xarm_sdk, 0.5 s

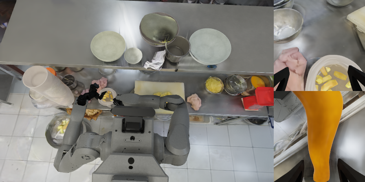R 341 132 20, -1 0 -100, 59 81 0, 50. L 449 291 149, 65 -52 -55, -62 -78 1, 89. Camera 24 -9 1409, 32 0 -95, 4 -100 1
right.set_servo_cartesian([340.8, 132.0, 20.0, -180.0, -0.3, 143.8])
right.set_gripper_position(474)
left.set_servo_cartesian([448.6, 290.6, 148.8, 179.2, -56.4, -37.8])
left.set_gripper_position(840)

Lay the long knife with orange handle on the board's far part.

right.set_servo_cartesian([341.3, 131.2, 17.9, -179.8, -0.3, 143.8])
right.set_gripper_position(102)
left.set_servo_cartesian([448.7, 290.6, 148.8, 179.1, -56.4, -37.6])
left.set_gripper_position(846)
